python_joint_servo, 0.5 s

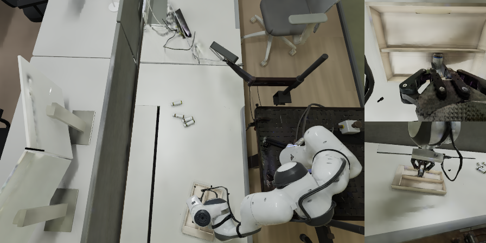R joints 38 48 -10 -105 17 152 30, 564 280 23, 0 0 -100, 25 97 0, 23. Camera 649 151 1325, 0 -30 -95, -100 -1 0
arm.servo_j([0.660, 0.833, -0.180, -1.828, 0.303, 2.653, 0.524])
arm.gripper.move(0.023)

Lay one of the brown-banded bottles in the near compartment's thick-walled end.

arm.servo_j([0.671, 0.815, -0.191, -1.835, 0.296, 2.627, 0.530])
arm.gripper.move(0.044)
